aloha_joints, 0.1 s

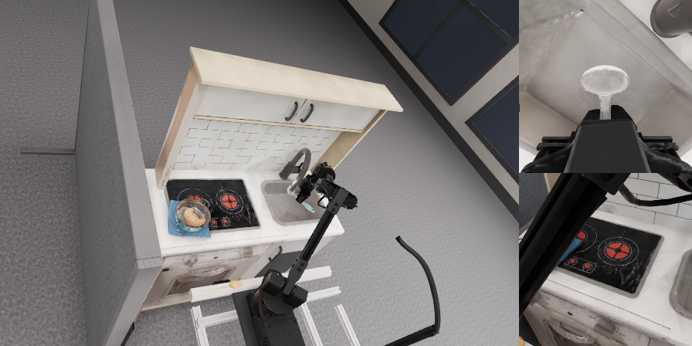R joints -37 44 -17 3 64 -79, 338 -261 21, 2 -1 -100, 65 -76 2, 10. Camera -220 491 847, 54 -50 -67, -29 -86 42
[-0.646, 0.760, -0.291, 0.059, 1.113, -1.377, 0.20]

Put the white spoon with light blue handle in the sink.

[-0.645, 0.839, -0.285, 0.067, 1.040, -1.385, 0.00]
